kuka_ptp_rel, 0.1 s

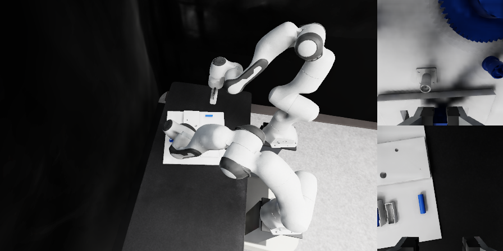R joints -118 15 98 -150 -27 145 49, 411 -367 174, 1 0 -100, 0 -100 0, 40. L joints -16 46 -14 -98 -9 122 16, 498 -68 31, -44 -11 -89, 15 -99 5, 11. Camera 400 562 1298, 10 -52 -85, -98 -18 0

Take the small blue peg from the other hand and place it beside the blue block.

R: GRIP(41.4)
L: PTP_REL {A1 -0.58, A2 -0.48, A3 0.38, A4 -0.80, A5 0.39, A6 1.11, A7 -0.68}
L: GRIP(0.0)
